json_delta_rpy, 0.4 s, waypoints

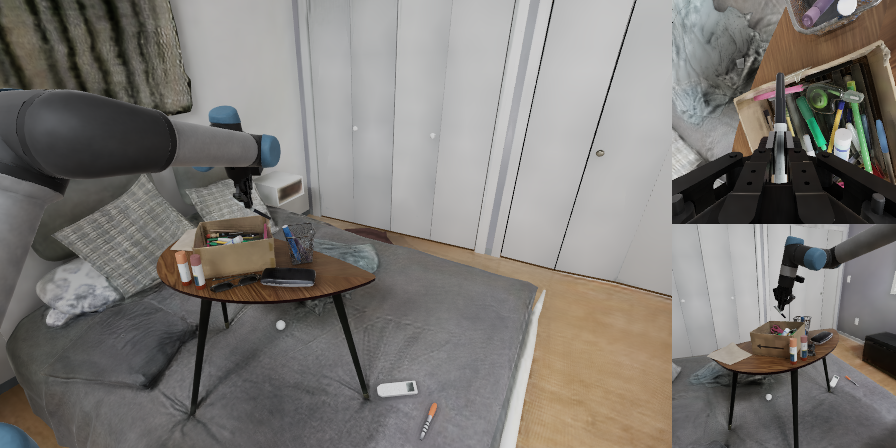R 831 31 192, 31 1 -95, -95 -5 -31, 7. Camera -145 -395 572, 90 14 -41, 14 -99 -2

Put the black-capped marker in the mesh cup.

{"arm": {"position": {"x": 4.1, "y": -83.6, "z": 24.6}, "rotation": {"roll": 24.6, "pitch": 2.7, "yaw": -19.9}, "grip": 0.00}}
